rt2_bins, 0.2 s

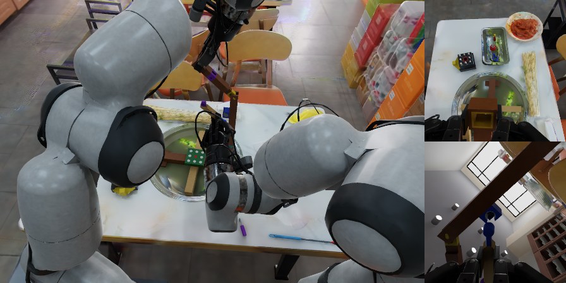R 496 35 312, 98 12 16, 4 69 -72, 16. L 556 89 473, 3 49 -87, 100 -8 -1, 37. Camera -120 -2 952, 63 5 -78, 8 -100 0

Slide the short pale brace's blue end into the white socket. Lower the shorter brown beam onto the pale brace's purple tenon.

0 128 128 128 128 128 128 255 128 126 126 128 128 128 255
